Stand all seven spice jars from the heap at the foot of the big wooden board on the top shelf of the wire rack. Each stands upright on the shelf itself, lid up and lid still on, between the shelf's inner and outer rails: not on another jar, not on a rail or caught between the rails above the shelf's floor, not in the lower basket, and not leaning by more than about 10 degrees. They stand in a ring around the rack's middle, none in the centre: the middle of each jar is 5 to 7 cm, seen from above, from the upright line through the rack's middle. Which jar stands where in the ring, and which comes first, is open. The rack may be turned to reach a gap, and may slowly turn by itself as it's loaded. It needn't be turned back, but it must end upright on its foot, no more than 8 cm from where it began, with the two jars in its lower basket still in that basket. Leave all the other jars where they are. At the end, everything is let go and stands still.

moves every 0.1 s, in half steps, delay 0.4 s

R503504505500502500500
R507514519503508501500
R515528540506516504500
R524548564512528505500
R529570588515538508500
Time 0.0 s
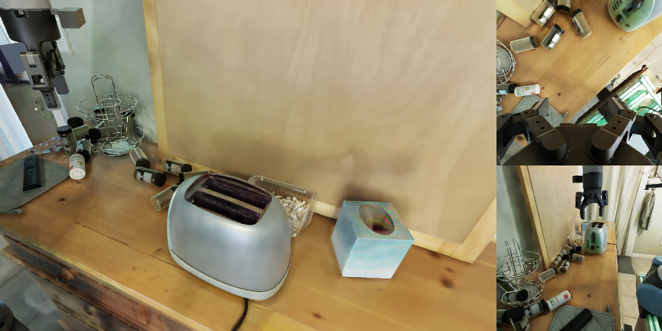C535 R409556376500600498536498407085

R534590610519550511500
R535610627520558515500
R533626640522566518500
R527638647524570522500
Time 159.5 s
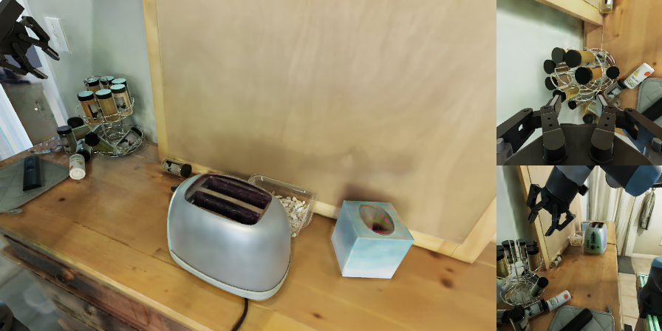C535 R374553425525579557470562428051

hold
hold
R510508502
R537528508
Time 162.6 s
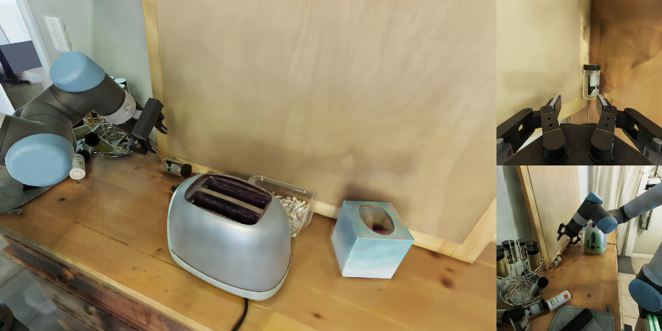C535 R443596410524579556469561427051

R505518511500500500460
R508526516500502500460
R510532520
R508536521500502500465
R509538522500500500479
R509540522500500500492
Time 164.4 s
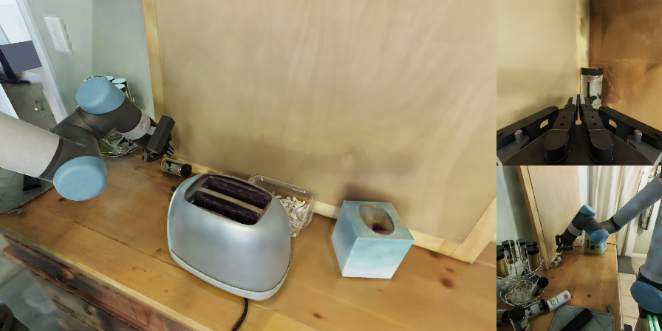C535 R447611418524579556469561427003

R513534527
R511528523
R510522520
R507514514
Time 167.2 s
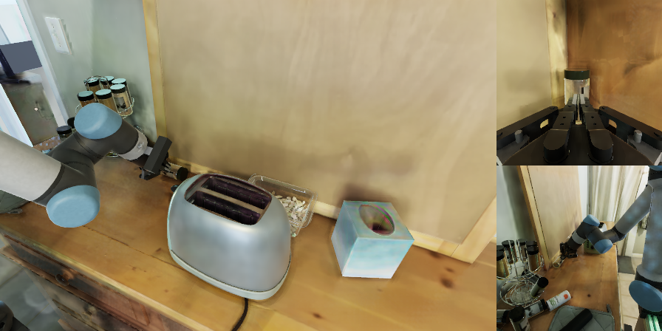C535 R444621413524579556469561427003

R508486498483486537521
R508486498484486537508
R508490498485488534508
R509490500483486537500
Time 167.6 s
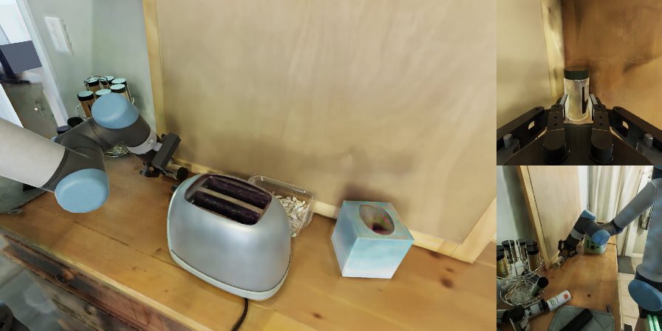C535 R445620413508586551464550421043

R509490500481486543500
R509482500484488535500
R507474501487490528500
R506476499493494517500
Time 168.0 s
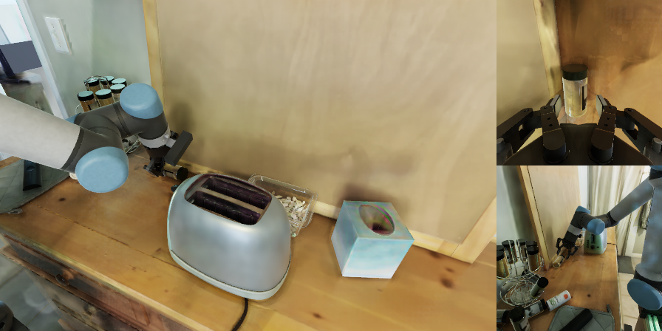C535 R445619413492589545462539416051

R504480500495496509500
R504488500
R504492500
R504496500
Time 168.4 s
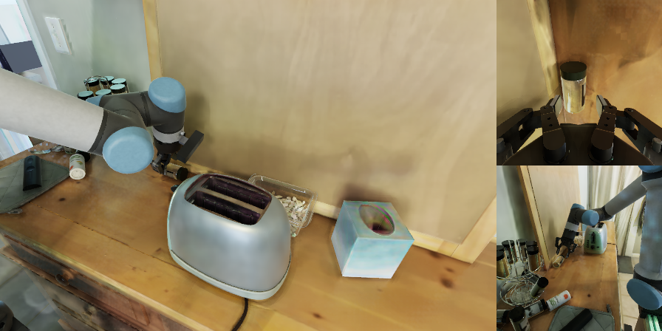C535 R446618413478590538461528412051

R504496500
R503498501
hold
hold
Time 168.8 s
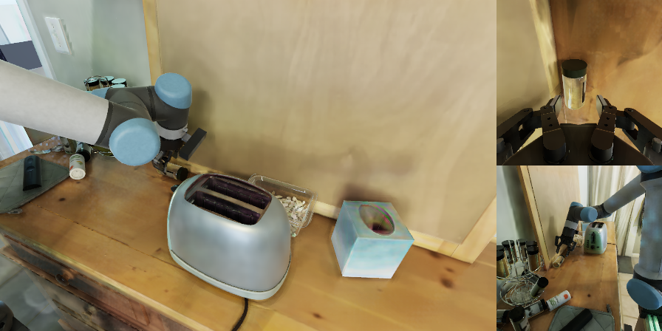C535 R446616413475590537462526411051

hold
hold
R502510504510502497500
R504518509519502493500
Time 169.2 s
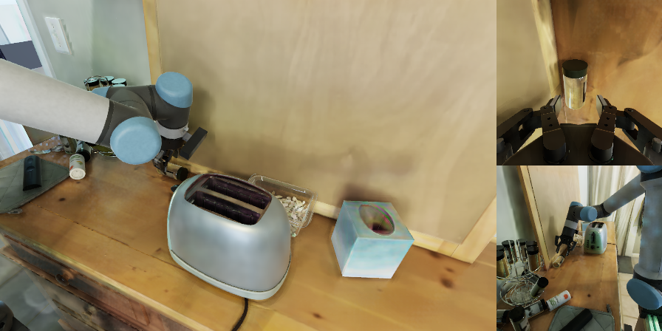C535 R447615413475590537462526411051

R503528512521502492500
R504534513519502493500
R504536513513502494500
R502538513507502496500
R502540513
R502540513
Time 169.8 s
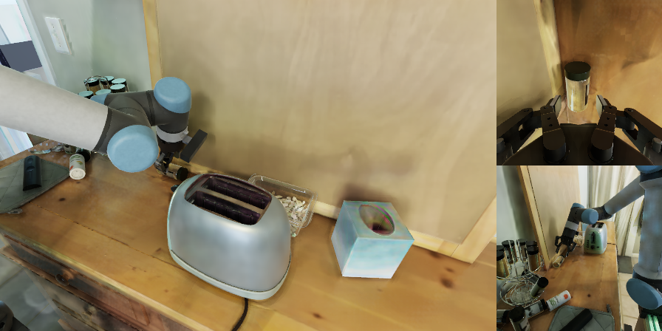C535 R447617414478588542462531413051

R502542513
R500542513
R499536512
R498530510
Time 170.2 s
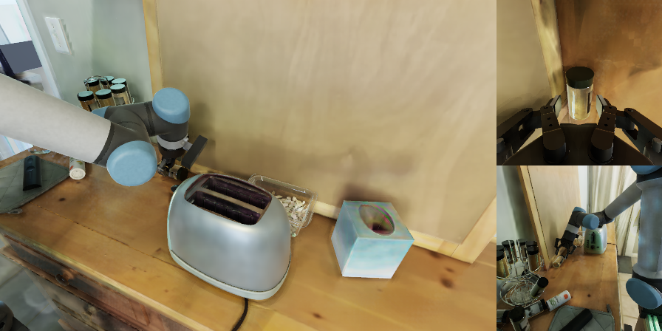C535 R448622415480587546462536415051

R497522508
R495516504
R495510503501498502460
R495508503501498502460
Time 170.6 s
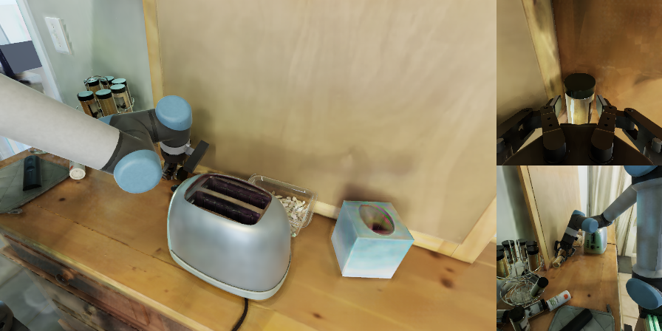C535 R449626417480587546462536415051

R494504501501498502460
R494504501
R494502501500500500460
R496502500498500501460
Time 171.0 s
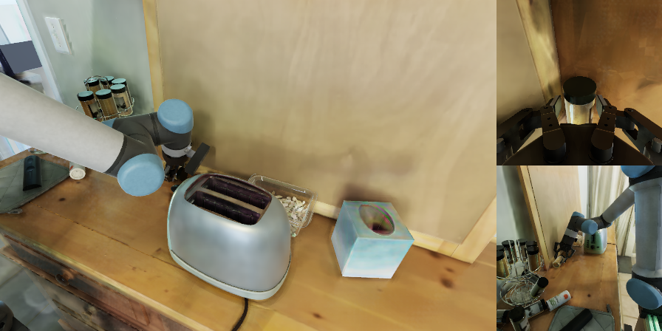C535 R449628417480587546462536415051

R496502500498500501460
R496502500
R496502500
R496502500
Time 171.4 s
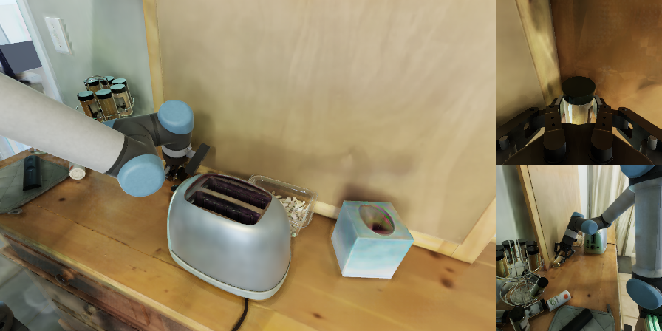C535 R449628417480586546462536415040

R497502499
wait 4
R496492495
R494482492
R492472488
R494464487
R495458485
R497456484
R499454485
R499452485
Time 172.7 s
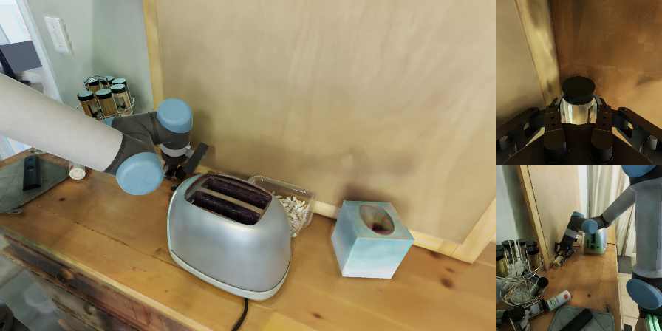C535 R448626417479587545462535415040

R501452484498500487490
R501450484498498477490
R503450483493498463490
R503452483491496453490
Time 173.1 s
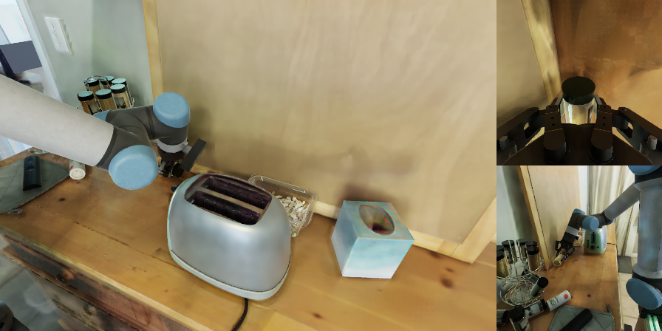C535 R447622415478587545462535414040

R501452484489496445490
R500452482489496441490
R500452482488494439490
R500452482488494439490
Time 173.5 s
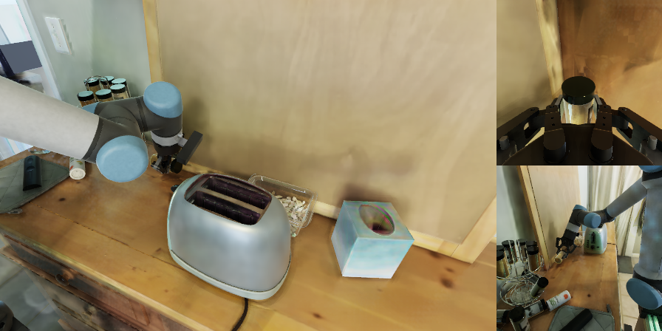C535 R446617413486589543466537413040

R500462487491496453490
R500470491493498468490
R500480496497500479490
R501486497499500489490
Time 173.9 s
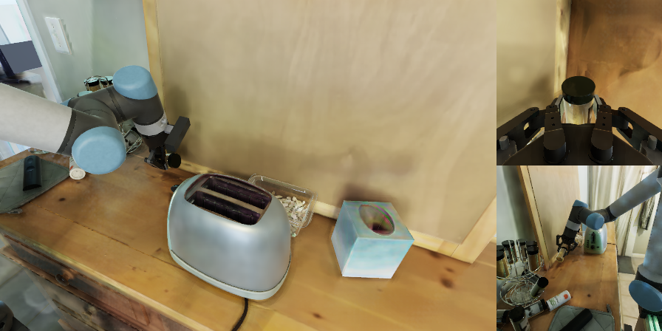C535 R446612411507592538478539411040

R502490499499500494490
R502492499
R502492499
R502494499
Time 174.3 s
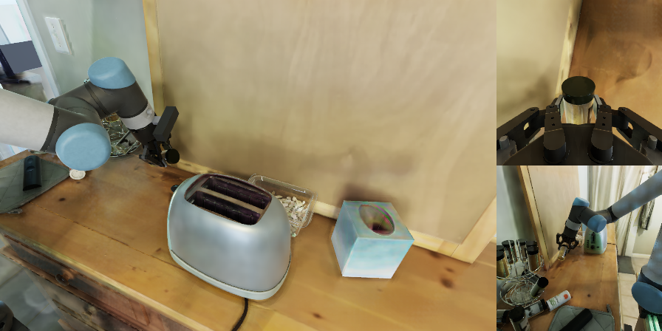C535 R446610410518592536484539409040

hold
hold
hold
hold
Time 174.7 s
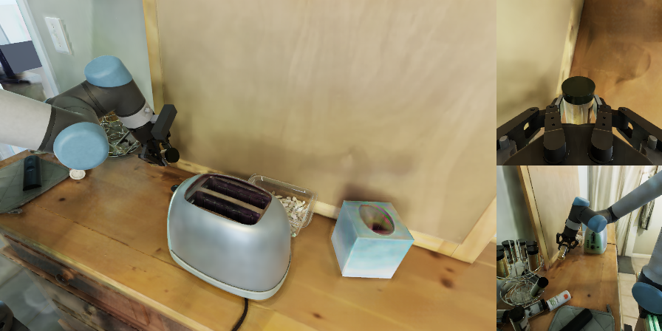C535 R446609410520591536484539409040

hold
R502506504503502512490
R503512505505502520490
R503516505506504526490
R504518507508504530490
R505518506507504532490
